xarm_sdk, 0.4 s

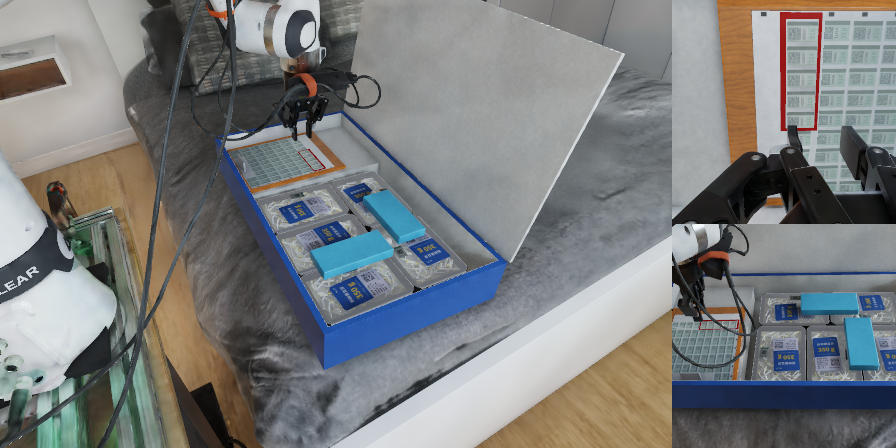R 481 499 145, -13 4 -99, -99 -5 13, 35. Camera 216 -453 682, 24 72 -65, 91 -40 -11
arm.set_servo_cartesian([480.6, 499.4, 144.9, 172.6, 2.5, -87.7])
arm.set_gripper_position(341)

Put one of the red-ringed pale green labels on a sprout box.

arm.set_servo_cartesian([485.5, 503.8, 148.2, 172.8, 3.0, -87.4])
arm.set_gripper_position(346)
